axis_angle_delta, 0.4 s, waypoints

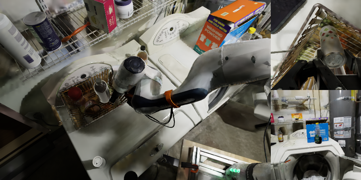R 727 -165 88, 35 -5 -94, 13 99 0, 41. Camera 508 154 782, 16 -48 -86, -95 -31 0

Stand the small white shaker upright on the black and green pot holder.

position: -0.6 -0.6 6.8; rotation: 0.28 0.44 0.85 1.4; gripper: 0.0
